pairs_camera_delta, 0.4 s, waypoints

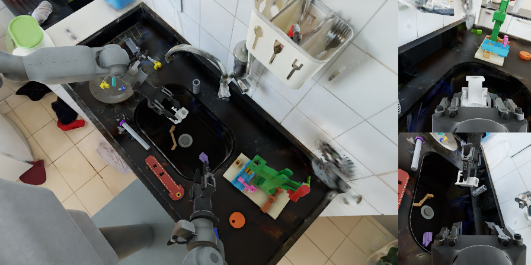R 9 112 771, -1 -66 75, 54 -64 -55, 43. L -79 -71 903, 74 57 36, -39 79 -47, 46. Camera 1080, 0 -34 -94

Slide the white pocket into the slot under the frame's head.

R: position x=+0 y=+0 z=+0 grip=+1 | L: position x=+125 y=+86 z=-45 rotation rx=-5.2 ry=+19.8 rz=+1.0 grip=-46
